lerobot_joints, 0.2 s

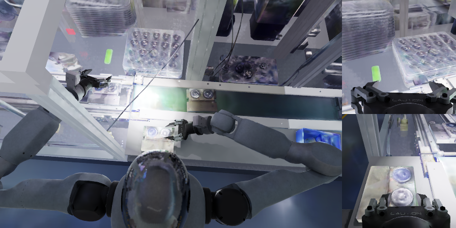R joints -150 -24 100 125 57 -17 -29, 300 2 39, 0 77 -64, 100 0 0, 53. L joints 86 -1 -54 -118 -95 31 -15, 541 326 137, 78 -21 -59, -27 -96 -2, 101. Camera 23 -21 1061, 34 1 -94, 6 -100 2
{"right_j1.pos": -150.5, "right_j2.pos": -24.1, "right_j3.pos": 99.5, "right_j4.pos": 125.4, "right_j5.pos": 56.7, "right_j6.pos": -16.7, "right_j7.pos": -28.7, "right_grip.pos": 53, "left_j1.pos": 86.5, "left_j2.pos": -0.7, "left_j3.pos": -53.7, "left_j4.pos": -118.2, "left_j5.pos": -95.2, "left_j6.pos": 30.8, "left_j7.pos": -15.2, "left_grip.pos": 100}

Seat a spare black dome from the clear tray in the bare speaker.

{"right_j1.pos": -150.1, "right_j2.pos": -23.9, "right_j3.pos": 99.8, "right_j4.pos": 125.7, "right_j5.pos": 57.0, "right_j6.pos": -17.1, "right_j7.pos": -29.0, "right_grip.pos": 54, "left_j1.pos": 86.5, "left_j2.pos": -0.7, "left_j3.pos": -53.7, "left_j4.pos": -118.2, "left_j5.pos": -95.2, "left_j6.pos": 30.8, "left_j7.pos": -15.2, "left_grip.pos": 100}
